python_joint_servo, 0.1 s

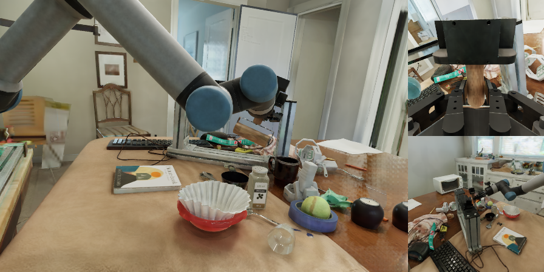R joints -198 -42 83 -153 -22 -48, 815 111 216, 43 84 -35, 79 -53 -30, 26. Camera 478 -619 312, 21 95 -22, 98 -20 8
arm.servo_j([-3.463, -0.736, 1.451, -2.669, -0.382, -0.834])
arm.gripper.move(0.026)

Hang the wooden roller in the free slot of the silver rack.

arm.servo_j([-3.470, -0.710, 1.406, -2.525, -0.292, -1.124])
arm.gripper.move(0.000)
